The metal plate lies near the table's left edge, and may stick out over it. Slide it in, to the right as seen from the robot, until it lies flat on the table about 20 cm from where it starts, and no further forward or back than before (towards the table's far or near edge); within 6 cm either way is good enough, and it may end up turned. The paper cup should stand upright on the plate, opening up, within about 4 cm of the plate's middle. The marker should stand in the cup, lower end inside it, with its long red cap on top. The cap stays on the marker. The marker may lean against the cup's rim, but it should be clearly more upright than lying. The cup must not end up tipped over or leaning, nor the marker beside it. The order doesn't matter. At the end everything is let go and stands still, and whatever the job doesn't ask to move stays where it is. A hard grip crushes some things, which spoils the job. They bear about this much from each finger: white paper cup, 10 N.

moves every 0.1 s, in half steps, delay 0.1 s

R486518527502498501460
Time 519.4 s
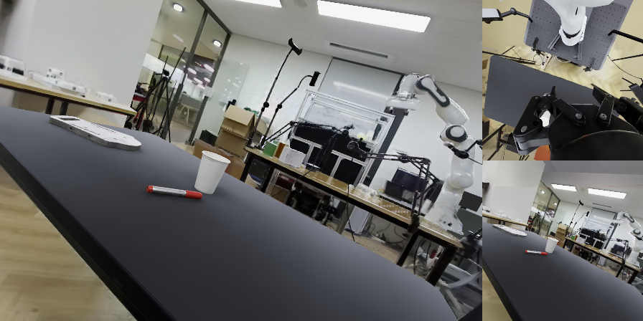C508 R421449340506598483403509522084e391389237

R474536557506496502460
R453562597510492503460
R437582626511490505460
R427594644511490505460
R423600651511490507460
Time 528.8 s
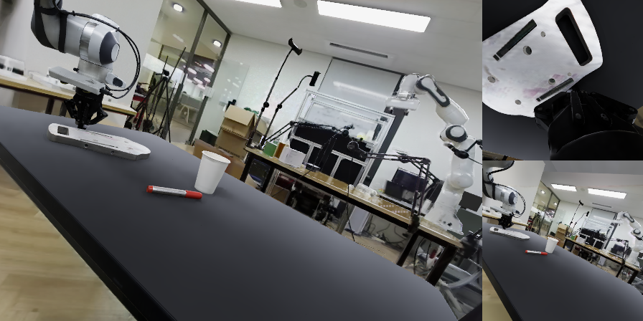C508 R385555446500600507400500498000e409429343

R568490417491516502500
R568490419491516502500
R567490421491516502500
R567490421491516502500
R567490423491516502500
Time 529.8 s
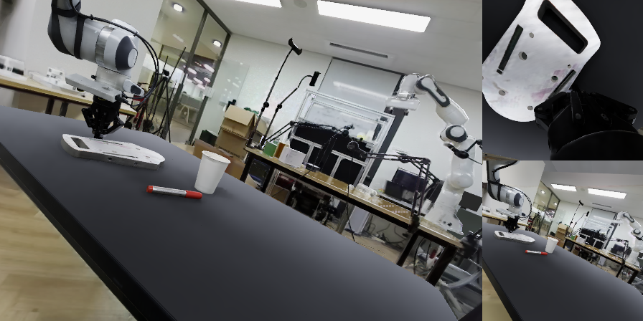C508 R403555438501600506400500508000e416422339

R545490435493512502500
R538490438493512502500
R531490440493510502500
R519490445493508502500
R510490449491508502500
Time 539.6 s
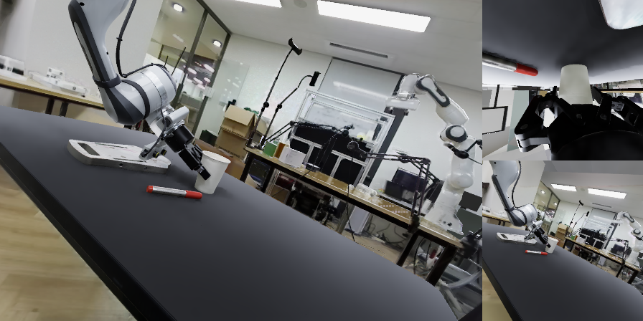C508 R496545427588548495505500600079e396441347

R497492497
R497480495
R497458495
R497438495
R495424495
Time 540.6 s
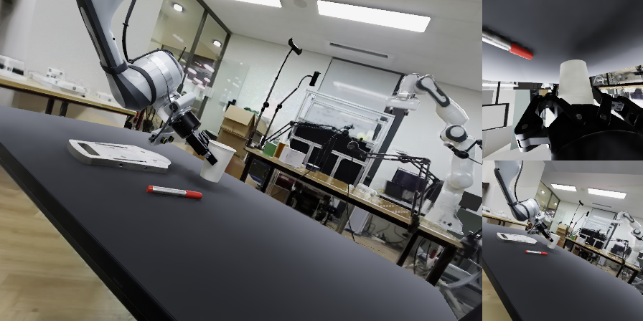C508 R497533429588548495507497600079e396435345

R490484476493496502500
R490484476495496503500
R491484479495496503500
R491484481495496503500
R490486483495496503500
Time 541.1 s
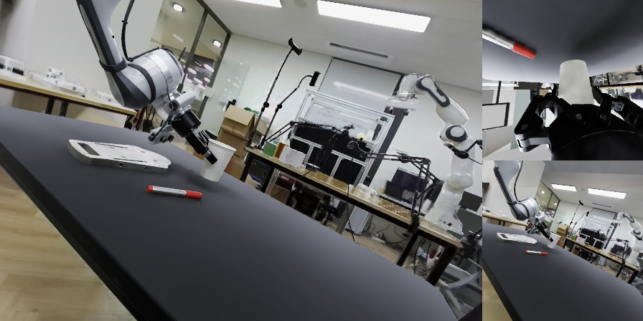C508 R497532428588548495506499600079e396433345

R492494483
R497500487
R502504492
R504504499
R503504503
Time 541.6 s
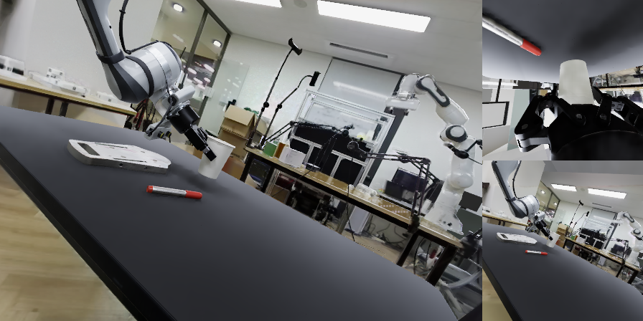C508 R495531426587549495505500600079e395430343

R502502507
R502502507
R502502507
R502502507
R502502507
R502502507
R502502507
R469500506501498498500
R438500506501494498500
R391498503501490498500
R354496495500488500500
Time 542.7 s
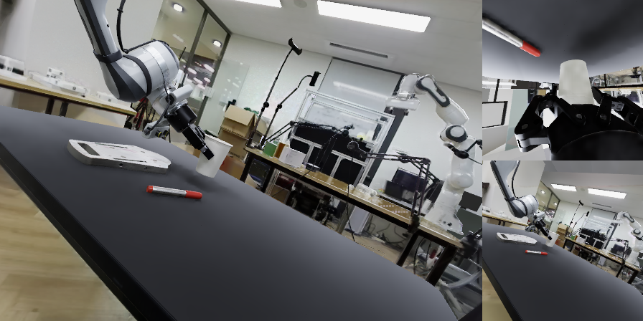C508 R490531429587549499501501600079e391429342

R332492483502488501500
R325484473502490501500
R327480467501490502500
R330480464501492502500
R340484465501492504500
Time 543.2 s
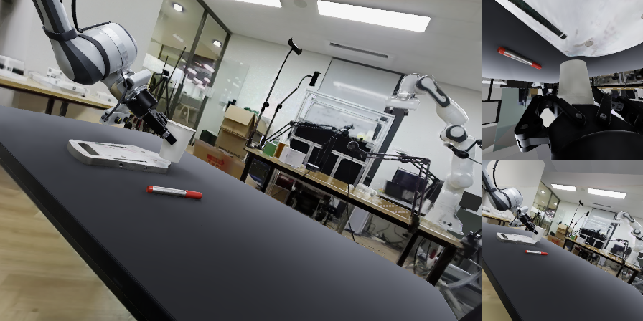C508 R457531431588547509489500599079e378426336

R350488465499492502500
R391510468
R427530470499498502500
R468542473
R496546476
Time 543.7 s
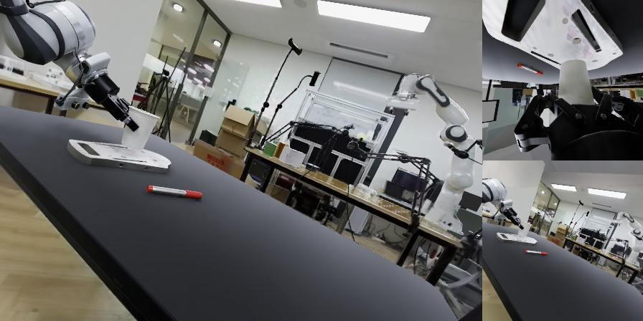C508 R434533429586549515483501598079e370423331

R507540481
R508538488
R505528491
R501518496
R499516498504502501505
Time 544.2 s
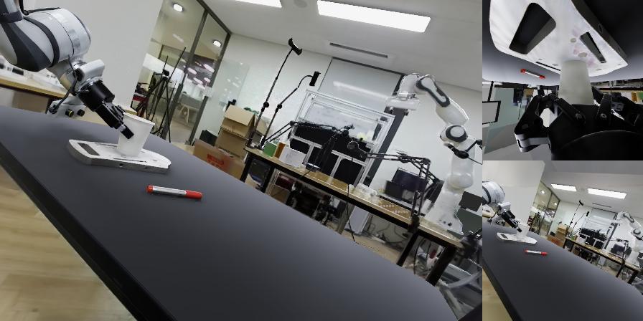C508 R435538427587548513484502599079e369425332

R495516496504502501505
R493518494504502501505
R491520494
R492520492
R492520492
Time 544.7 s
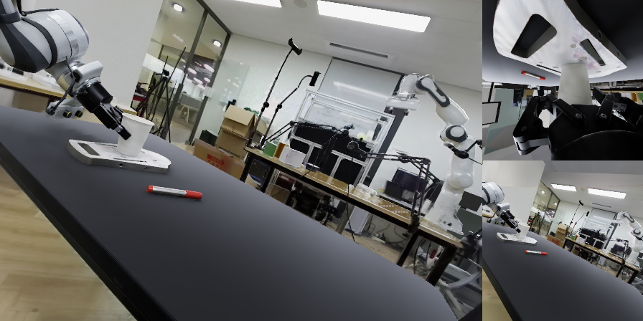C508 R434539427586548514484502599084e369425332

R496516493
R497512495
R499510496
R499508496
R499508496
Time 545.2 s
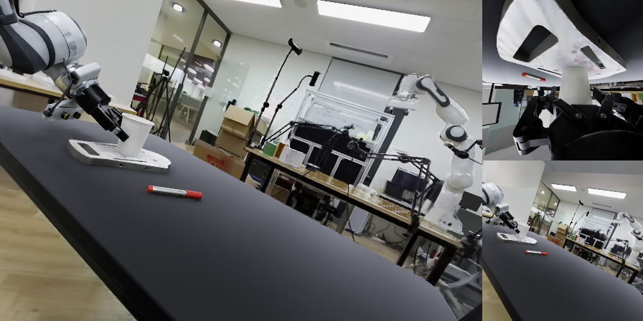C508 R433541426586548514484501599084e369426332

R499506498
hold
hold
hold
hold
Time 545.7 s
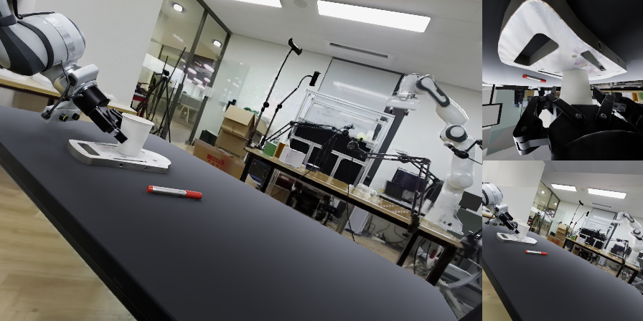C508 R433542426586548514484500599084e368427332

R492498500
R480498497
R470498496
R462496494
R447476490
R434460484
R432420482
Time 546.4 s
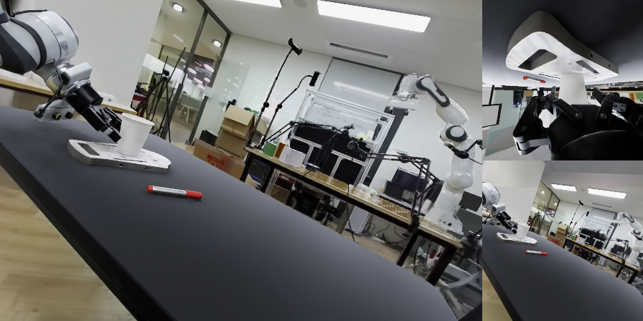C508 R426541426587548515483500598084e368425330

R434384478499504504500
R486362467492502523500
R537356456482498543500
R597370440472494563500
R629390430468490578500
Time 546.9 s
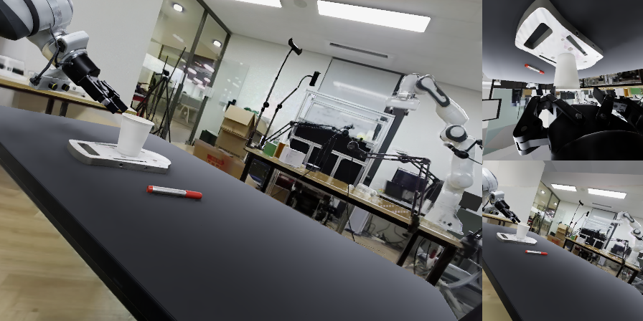C508 R425520427582554515480502598084e375412322

R639420422468488587500
R633440424469484589500
R612468431472484586500
R561488452483486564500
R557502466484486558500
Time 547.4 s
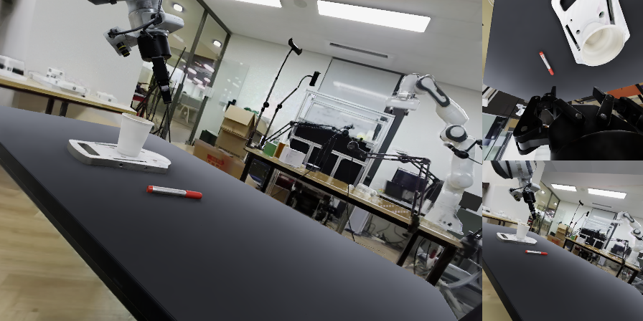C508 R456507416545589505472509595084e402394312

R522512479490488543500
R546524482486486552500
R576532479481486561500
R607552480476484572500
R632572486476482574500
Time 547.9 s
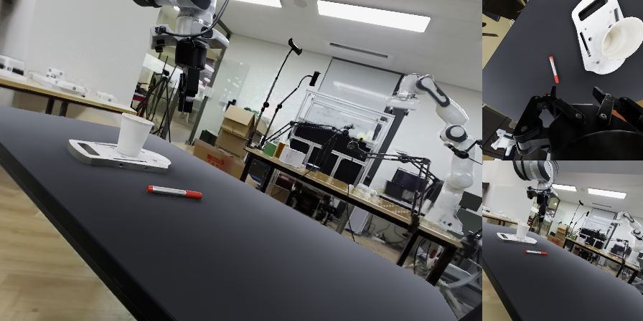C508 R469511408512599496462509592084e416397315

R630598496478482575500
R620618508480482573500
R596620520484484566500
R577614529489484557500
R539576538495488540500
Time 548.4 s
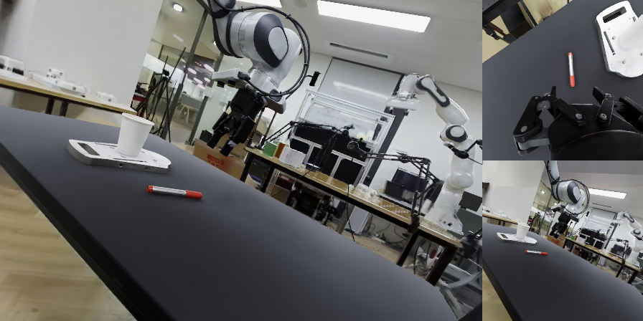C508 R495529399472594479453506588084e437418328

R511538544501490525500
R487504546506492514500
R476482541508494510500
R475474532508496508500
R477478525508498510500
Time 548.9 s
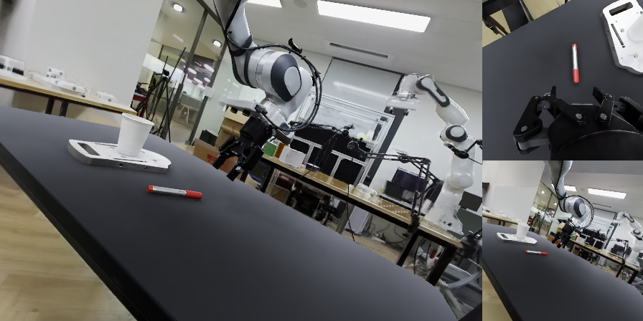C508 R499536403466591476450504586084e447435334

R483488516506498508500
R490496508505498505500
R496502501
R499504498
R501504496
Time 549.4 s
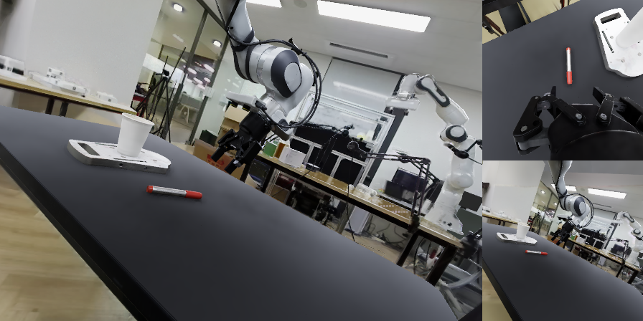C508 R496534406463590479449499586084e447435334

R501504496
R501504496
R499504496
R499504496
hold
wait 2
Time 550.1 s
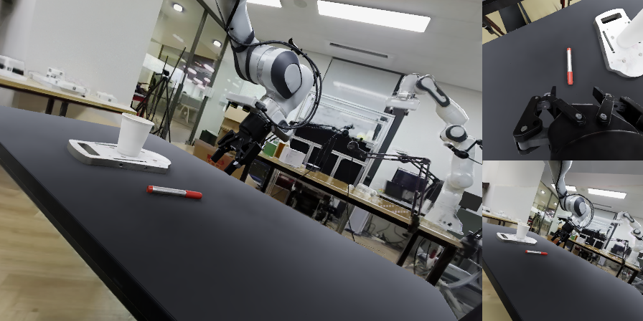C508 R496534405463590478449500586084e447435334

hold
hold
R489524495501496498461
R474552489501494498461
R464574482499492498462
R459584476498494499478
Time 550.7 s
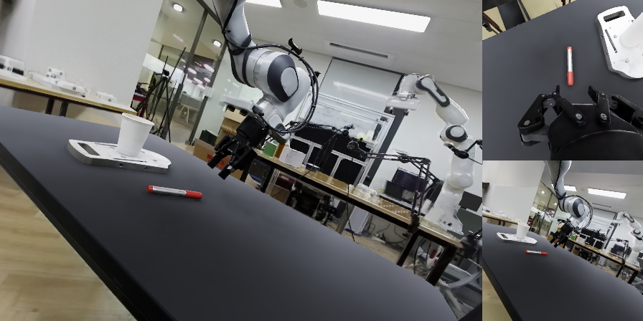C508 R494540404464590478447500585051e446435334

R463574475500496500494
R469564477
R477544485
R482528491
R486516498
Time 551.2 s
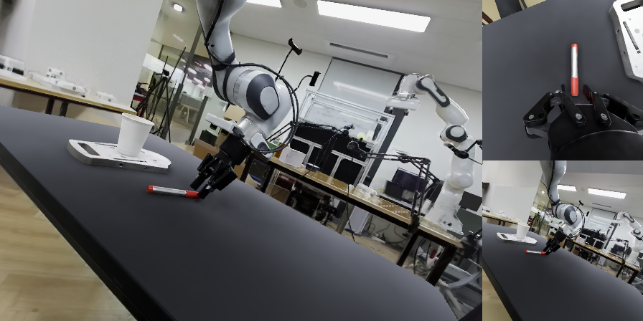C508 R489553399465590476446501584045e444435336

R487512501
R488506505
R488502505
R490500508
R490498508
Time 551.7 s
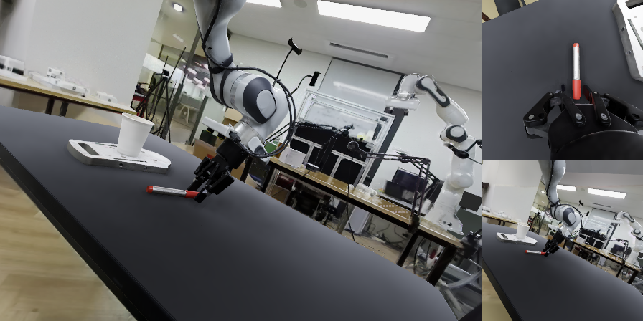C508 R489555399465590476446501584045e444435336

R492498506
R492498506
R493498504
R495496503
R498496499
R501494498
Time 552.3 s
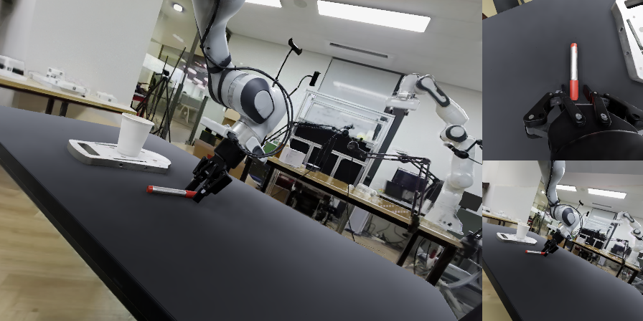C508 R487555400464591477445500584045e443434336

R501494496
R501496496
hold
hold
hold
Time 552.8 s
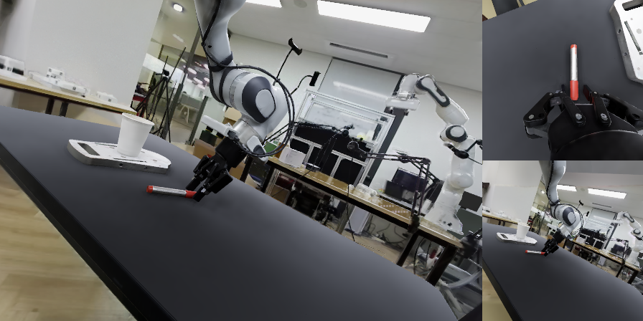C508 R487554400464590478446499584045e444434335

hold
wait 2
R502500501498498499460
R502500501498498499460
R502500501498498499460
R502500501498498499471
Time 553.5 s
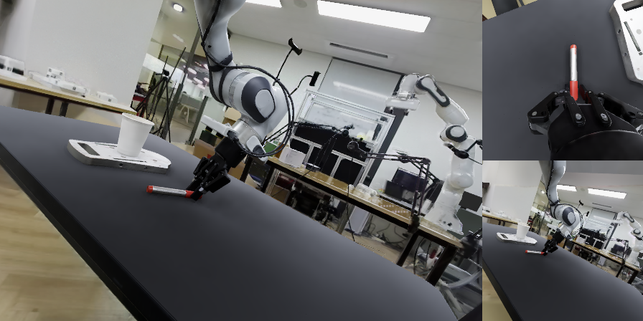C508 R487554400464590478446499584017e444434335

R502500499498498499482
R502500499498498499482
R502500499498498499482
R502500499
R502500501
hold
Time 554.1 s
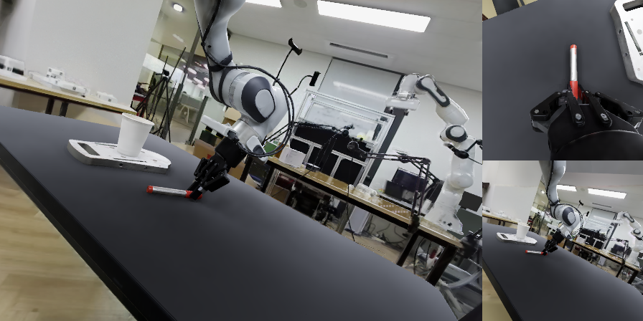C508 R487554399464590477445499584017e444434335

hold
hold
R501504502
R502504501
R502506501
